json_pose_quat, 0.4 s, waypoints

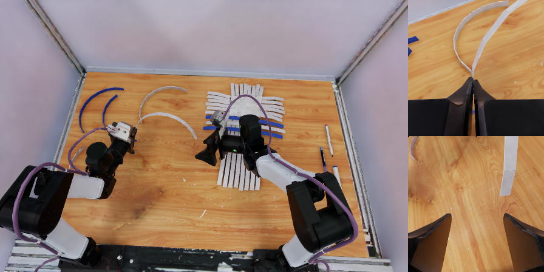R 346 -34 97, 22 92 -31, 87 -33 -36, 69. L 419 216 77, 94 -31 -16, -34 -93 -17, 1. Camera 49 -48 855, 41 1 -91, 2 -100 0
{"right": {"position": [0.346, -0.034, 0.097], "rotation": [0.444, -0.720, -0.370, -0.384], "gripper": 0.069}, "left": {"position": [0.419, 0.216, 0.077], "rotation": [0.048, 0.739, -0.185, 0.646], "gripper": 0.001}}

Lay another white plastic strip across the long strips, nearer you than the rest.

{"right": {"position": [0.352, -0.015, 0.080], "rotation": [0.445, -0.718, -0.364, -0.393], "gripper": 0.070}, "left": {"position": [0.422, 0.204, 0.086], "rotation": [0.078, 0.683, -0.263, 0.677], "gripper": 0.000}}
